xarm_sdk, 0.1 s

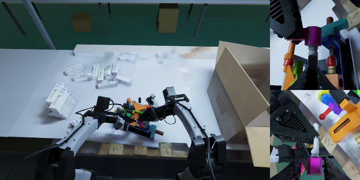R 287 -28 206, -9 85 -52, 37 -46 -81, 30. L 288 29 180, 13 -89 -44, -75 21 -63, 11. Camera -53 -8 872, 62 3 -78, 4 -100 -1
right.set_servo_cartesian([287.2, -28.1, 205.9, -123.0, -16.0, 15.9])
right.set_gripper_position(271)
left.set_servo_cartesian([288.4, 28.9, 180.0, -125.0, -39.6, -147.7])
left.set_gripper_position(99)

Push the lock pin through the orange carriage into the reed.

right.set_servo_cartesian([288.4, -28.9, 204.1, -123.4, -16.4, 16.0])
right.set_gripper_position(263)
left.set_servo_cartesian([288.4, 28.9, 180.0, -124.8, -39.5, -147.8])
left.set_gripper_position(0)
